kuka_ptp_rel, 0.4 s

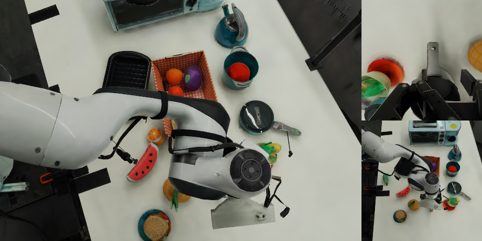R joints -25 39 -6 -81 7 121 -107, 638 -349 139, 3 2 -100, -96 28 -2, 55. Camera 499 -375 963, 12 27 -95, 92 -39 0

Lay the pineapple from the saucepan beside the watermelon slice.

PTP_REL {A1 -0.07, A2 1.19, A3 0.18, A4 1.78, A5 -0.29, A6 -0.73, A7 -0.61}
GRIP(55.4)
